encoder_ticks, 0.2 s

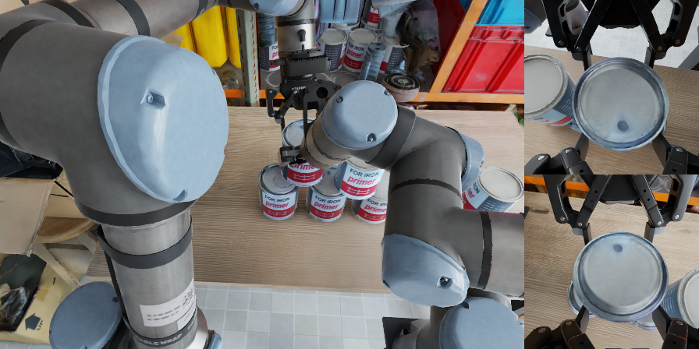R joints -14 -60 -135 -61 63 61, 326 -52 229, 49 10 -86, 20 -98 0, 76. L joints -107 -108 -82 -107 76 154, 407 -35 227, -49 -10 -86, -20 98 0, 76. Camera -109 4 754, 60 6 -80, 6 -100 -3
1889,1367,512,1352,2766,2739,76,827,816,1115,833,2911,3801,76

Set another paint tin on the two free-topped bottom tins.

1911,1380,493,1339,2751,2787,76,809,817,1095,846,2910,3808,76
